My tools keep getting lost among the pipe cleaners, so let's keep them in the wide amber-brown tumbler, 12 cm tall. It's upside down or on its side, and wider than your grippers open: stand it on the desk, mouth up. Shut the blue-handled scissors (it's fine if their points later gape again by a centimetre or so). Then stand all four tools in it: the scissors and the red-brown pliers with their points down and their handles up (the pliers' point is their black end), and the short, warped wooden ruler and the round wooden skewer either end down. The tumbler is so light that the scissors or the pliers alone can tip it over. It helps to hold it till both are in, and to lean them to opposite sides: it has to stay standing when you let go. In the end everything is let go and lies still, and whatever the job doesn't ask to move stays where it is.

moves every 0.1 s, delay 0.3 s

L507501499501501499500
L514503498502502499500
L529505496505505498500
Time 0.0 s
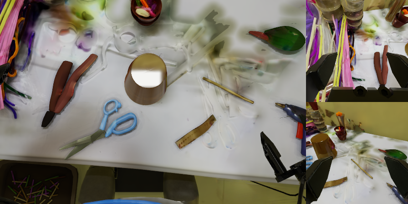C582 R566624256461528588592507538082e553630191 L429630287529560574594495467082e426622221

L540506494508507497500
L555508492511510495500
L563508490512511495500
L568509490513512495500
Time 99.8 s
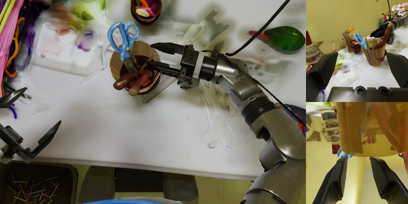C582 R504642293405514528470484406035e562615243 L457626264570505571569519430080e424608190

hold
R503496500502500500500
R507494499
R516488495503499498500
R523484492504498497500
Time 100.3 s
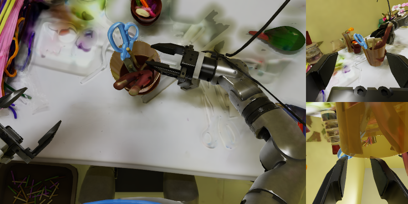C582 R504642293405514528470484406035e562615243 L457626264570505571569519430080e424608190

R534479489506497495516e521472491
R540476487508495495515e520469489
R548477484510494493526
R551480483511494492519
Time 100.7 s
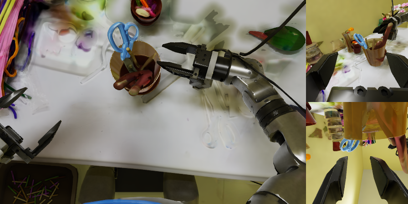C582 R512638292406517528470490405039e567610240 L457626264570505571569519430080e424608190

R551486484514494488521
R549492485517493486513
R539500487518493485509
R532507488517494485500
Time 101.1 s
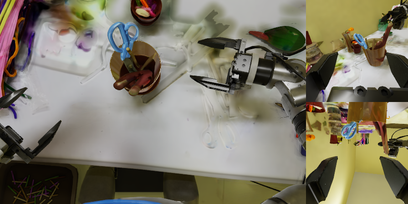C582 R529629286406523524477505403070e573600236 L457626264570505571569519430080e424608190

R523509491513495488500
R517509493510497490500e499498502
R510506497506499494500e499496503
R506504498502500497500
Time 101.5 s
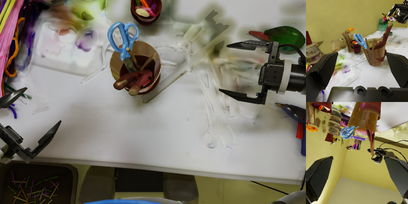C582 R541629282408533521488527405081e575598233 L457626264570505571569519430080e424608190

R505504499
R504503500
R504502500
R504502500
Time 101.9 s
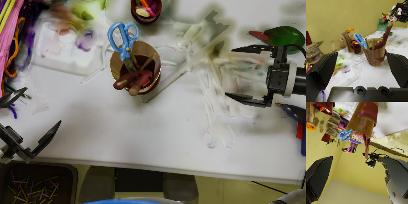C582 R544630281409537521493535407081e575598234 L457626264570505571569519430080e424608190

R503502500
R502501500
hold
hold
